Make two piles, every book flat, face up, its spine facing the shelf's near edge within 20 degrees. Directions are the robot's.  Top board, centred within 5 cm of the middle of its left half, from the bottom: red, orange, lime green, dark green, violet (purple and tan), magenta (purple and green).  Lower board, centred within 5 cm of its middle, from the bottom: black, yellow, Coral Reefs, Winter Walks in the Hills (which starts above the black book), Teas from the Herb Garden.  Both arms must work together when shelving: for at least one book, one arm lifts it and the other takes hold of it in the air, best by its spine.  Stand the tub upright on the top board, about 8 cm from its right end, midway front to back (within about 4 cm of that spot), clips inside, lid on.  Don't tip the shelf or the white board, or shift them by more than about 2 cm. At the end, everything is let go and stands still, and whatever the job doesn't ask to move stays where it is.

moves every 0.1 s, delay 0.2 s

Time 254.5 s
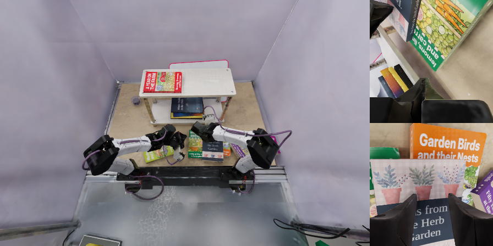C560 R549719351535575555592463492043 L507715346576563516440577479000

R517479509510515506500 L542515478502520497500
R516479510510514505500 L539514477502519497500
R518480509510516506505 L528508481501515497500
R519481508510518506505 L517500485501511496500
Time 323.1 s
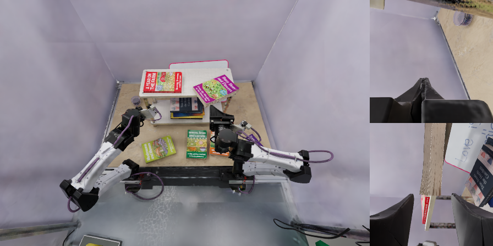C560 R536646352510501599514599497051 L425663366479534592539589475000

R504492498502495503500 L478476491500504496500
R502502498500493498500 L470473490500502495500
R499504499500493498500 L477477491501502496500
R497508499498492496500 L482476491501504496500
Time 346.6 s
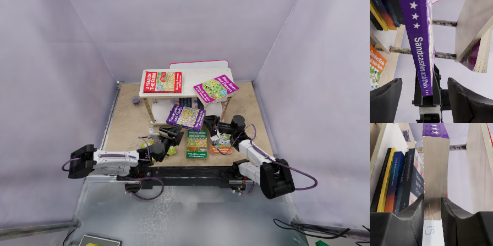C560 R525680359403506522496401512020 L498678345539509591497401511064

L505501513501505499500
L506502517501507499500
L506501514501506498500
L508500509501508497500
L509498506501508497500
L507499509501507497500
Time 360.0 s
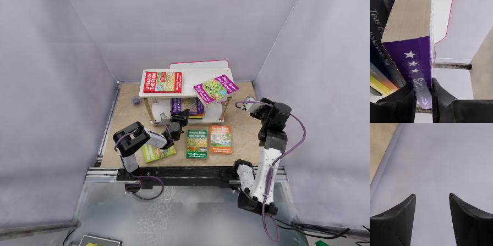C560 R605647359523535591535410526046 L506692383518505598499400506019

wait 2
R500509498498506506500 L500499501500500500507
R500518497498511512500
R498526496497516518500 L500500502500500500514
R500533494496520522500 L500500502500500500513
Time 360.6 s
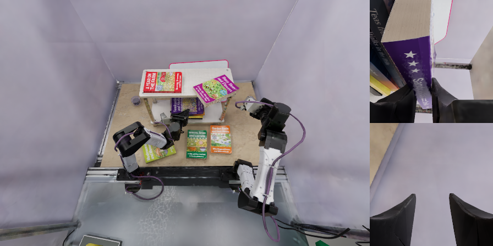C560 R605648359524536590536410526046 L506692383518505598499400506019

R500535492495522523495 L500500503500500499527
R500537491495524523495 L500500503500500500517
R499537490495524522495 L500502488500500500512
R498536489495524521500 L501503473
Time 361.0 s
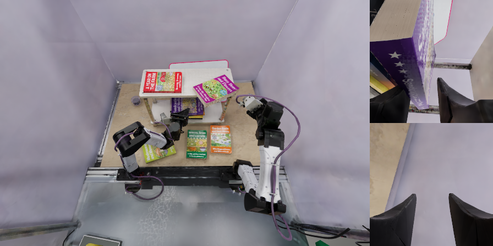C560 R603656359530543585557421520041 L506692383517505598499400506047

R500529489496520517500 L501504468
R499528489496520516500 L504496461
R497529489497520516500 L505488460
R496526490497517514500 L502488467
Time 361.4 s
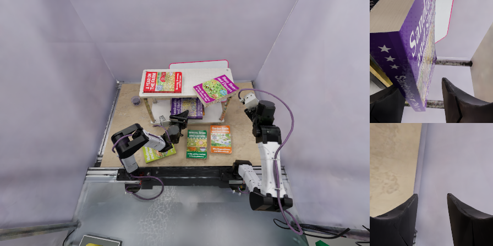C560 R601664358535551579572431512040 L505692378518506598500400506048

R494530490496519515500 L502491476503502507500
R493531489496521516500 L503499485505505516500
R490534488496523518495 L505505490507507524495
R489537487495525519495 L508503491509510526495
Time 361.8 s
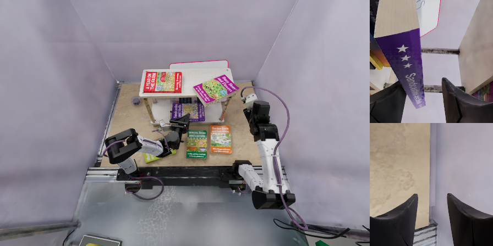C560 R599670357538557573582443502040 L506686368520502598497400502048

R488538486495526519495 L511498491511513526494
R486537487495527519500 L513497491512514526500
R484537487495527518500 L514498491513515526495
R484536487495527518500 L513499492514515526500
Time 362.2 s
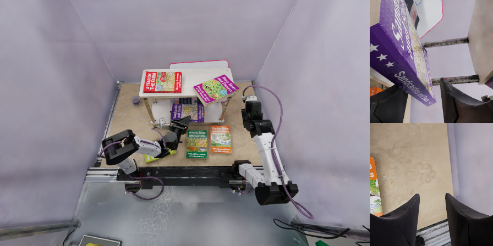C560 R594680356540566563590458487034 L507686366527500596518402495043

R483535486496528517500 L512501492515515527495
R482534486496528517500 L512502491515515527500
R479534487495528516495 L513503490516515527495
R478533487494528516495 L513504490516515527500
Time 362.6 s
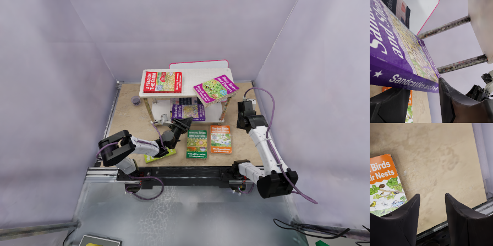C560 R587692355539577551591477466034 L510683364540496592539410479038

R476532487494528516495 L512507490516515528495
R474532486494528516500 L512508491516515528500
R471531486493527516500 L511511491516515528495
R469530486492527516500 L511514491515514529500
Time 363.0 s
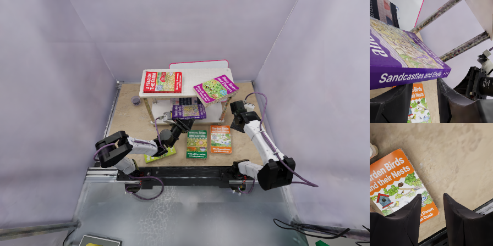C560 R580701355537584539583489445028 L512681362552491585552424461033

R468529486492527516500 L511516491515514529495
R468528486492528516500 L511516491515514529500
R467526486492528516500 L510515492516514528495
R466525486491528515500 L510514494516514527500
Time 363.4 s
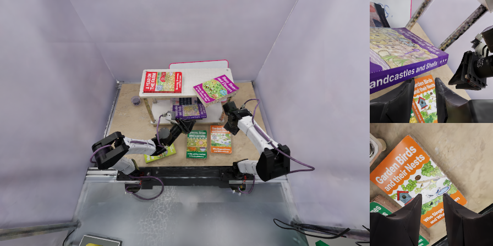C560 R572708355532590530571498429028 L514682360563492578559440446029

R464523487490528515500 L510512495517514527495
R463522488490528515500 L510511495517514526500
R464519490491527514500 L512511494516514526495
R466514493492525513500 L511511494515513524500
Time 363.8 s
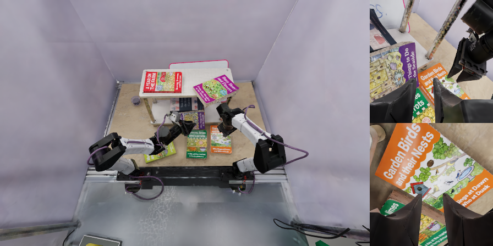C560 R561716354524595518552503415028 L515684358573496569563462432024

R472510494493521511500 L510512495512511521500
R476507494493518509500 L508512497510510518500
R480504495494515507500 L507511498508509516500
R482503495494512506500 L507509499507507513500
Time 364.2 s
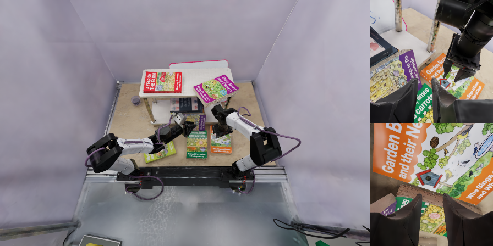C560 R551721354514599509530504405028 L517685356580501559559485421020

R485501495494510505500 L506507499506506511500
R488500495494509504500 L506507499505506510500
R489499495495508503500 L506506500505505509500
R490498496495506503500 L506504501504505508500
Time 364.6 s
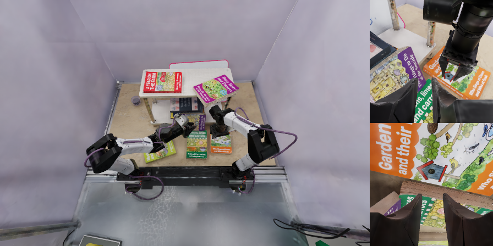C560 R547723354510599505520503402028 L517686355583505555555495417020

R492497496496504502500 L506505500507507512494
R495497495496503501500 L507507498511510516494
R497496495496502500500 L506506499509509515500
R498496494496501500500 L506507499506507511500
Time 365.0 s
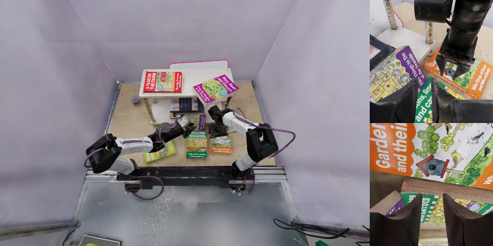C560 R545724354507600504515503401028 L518687355585507552552502415017

R499496494495500499500 L504508500503504508500
R500496494496500499500 L504507501501502506500
R500497493496500499500 L504506501500502505500
R502498491496500499500 L504505501500502504500
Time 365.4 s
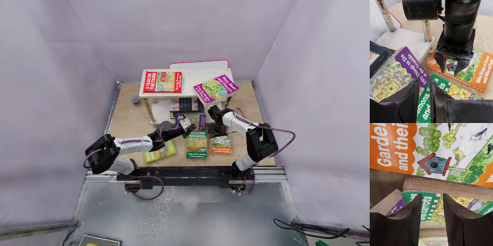C560 R544724355506600504514504401028 L518687354587511548547511412015

R503499492496500499500 L504504501500501503500
R502499495 L503505501
L502506501
L501506501
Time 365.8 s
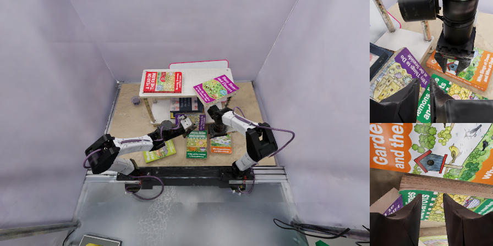C560 R544723353507600501514500401028 L519687354587512547546513412015

L501504500
hold
hold
hold
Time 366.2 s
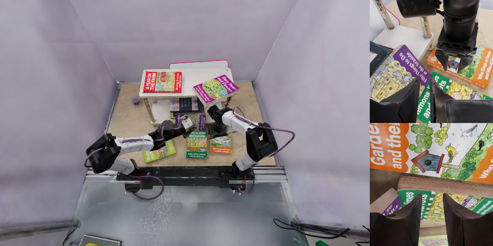C560 R544723353507600500514499401028 L519688354587514547545513412015

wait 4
L501501499505504505500
L501503498509508510500
L502505496513511515495
L502508493515514519495
L501512493516515521495
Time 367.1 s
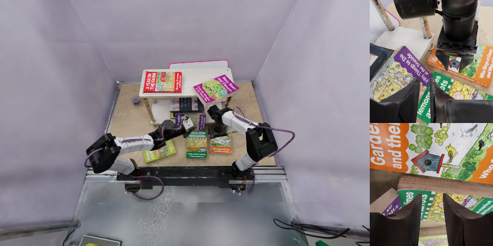C560 R544723353507600500514499401028 L519688354588515545542519411014

L500514492516516522500
L499514492516516522500
L498516491516516522500
L497517491516516522500
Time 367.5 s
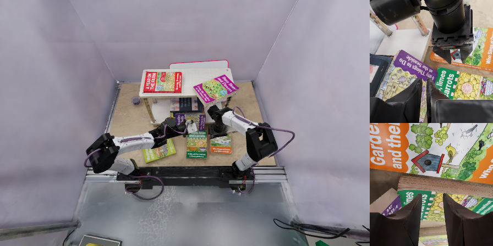C560 R544723353507600500514499401028 L521689353590524537527538411008

L497518491515517523500
L497517491515517523491
L497517491515518522491
L496518490515518522500
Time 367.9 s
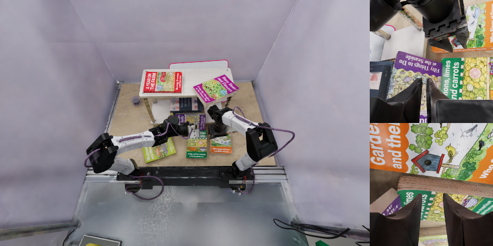C560 R544723353507600500514499401028 L520691353588535531507555417006

L496519489515519523500
L496518488514519523500
L496517487514519522500
L496518486514520522500
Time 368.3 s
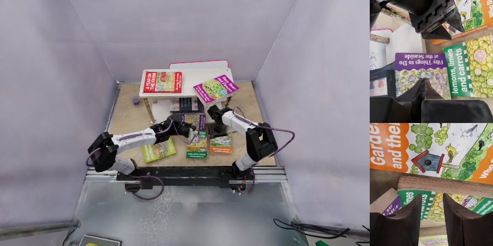C560 R544723353507600500514499401028 L520693353584547525485567427000

L495518486514519522500
L494518488514519523500
L493516489514518523500
L492516491514518523500
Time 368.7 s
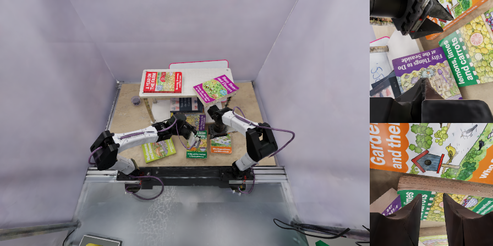C560 R544723353507600500514499401028 L520695352579559520462571441000

L491516491514518523500
L490517491514518523500
L489517491514518524500
L490514492510514518500
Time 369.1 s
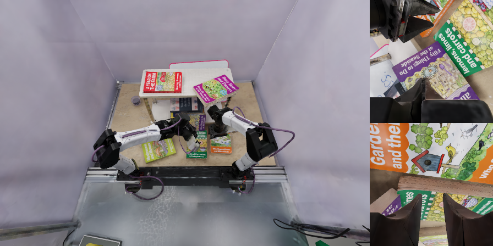C560 R544723353507600500514499401028 L519697351570569518441570459000

L491511492506510513500
L492510493502506509500
L494508493500504506500
L496506493499503505500
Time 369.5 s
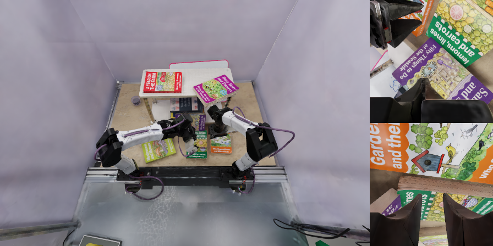C560 R544723353507600500514499401028 L518699351562576518428564474000

L496506493499502504500
L497505494499501503500
L498504495
L498503497
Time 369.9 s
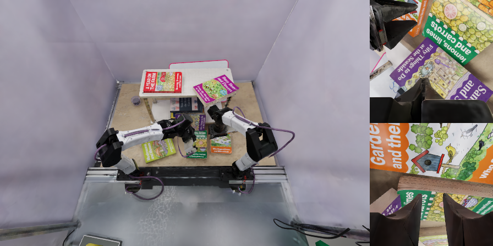C560 R544723353507600500514499401028 L517700350560579517425562476000

L499502499
hold
hold
hold
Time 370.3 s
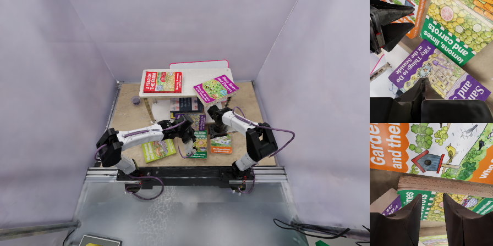C560 R544723353507600500514499401028 L517700349559579516424561476000

R500510500
R499520500500499500500
R498530499
R499537496499498499500
R499528497
R498516499
R500509499
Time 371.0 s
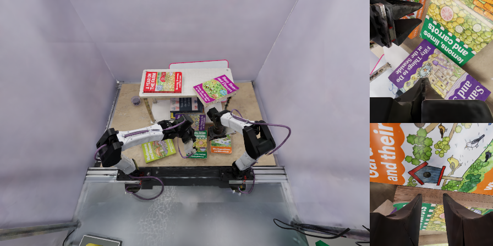C560 R544731353507600500514499401028 L517700349559579516424561477000

R502507497
R512507494499503499500
R522507492498507499500
R530506489498513499500
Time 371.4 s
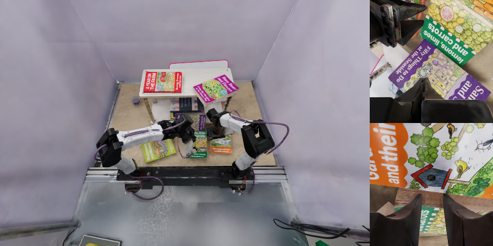C560 R543732354506600502515501401028 L517700349559579516424561477000

R537505488498518498500
R539505485497518496510
R536506485497516496510
R532506485496512495507
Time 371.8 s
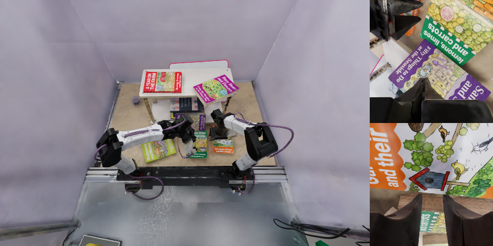C560 R547731353502600503505503400029 L517700349559579516424561477000

R525506485496508495500
R523506485495506495507
R522506485495504495507
R523506484495504495506
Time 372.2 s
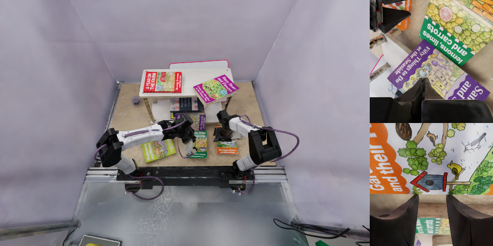C560 R553731353501600504495504400038 L517701349559579516424561476000

R523506484495503495500
R522506483495502495500
R522506483495502495500
R519506484495501495500
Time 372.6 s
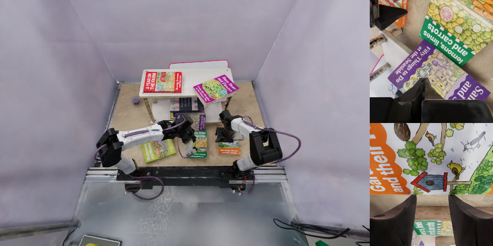C560 R556731353501600504492504400044 L517701349559579516424561476000

R516506484495501495500
R513506485495500495500
R512506485495501495500
R512506485495501495500
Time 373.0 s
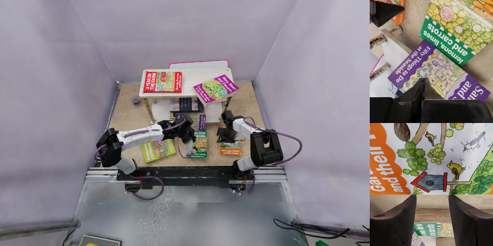C560 R558731352501600504491504400044 L517701349559579516424561476000

R512506485495501495500
R512506486495501495500
R511505487495500496500
R510505488495500496500
R509505488495500496500
